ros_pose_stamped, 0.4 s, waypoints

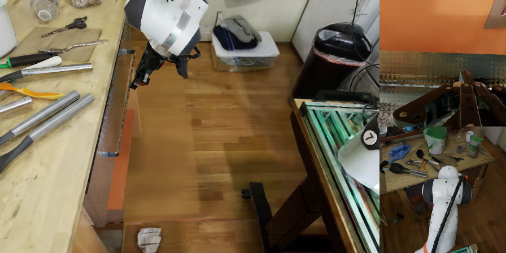R 652 -276 96, 54 4 -84, -9 100 -1, 0. Camera 496 359 630, -4 -66 -75, -100 -1 6
pose: {position: {x: 0.6515, y: -0.2757, z: 0.0957}, orientation: {x: -0.045, y: 0.958, z: 0.009, w: 0.284}}
gripper: {position: 0.0001}

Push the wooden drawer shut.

pose: {position: {x: 0.6831, y: -0.2705, z: 0.0868}, orientation: {x: -0.041, y: 0.958, z: 0.013, w: 0.283}}
gripper: {position: 0.0000}
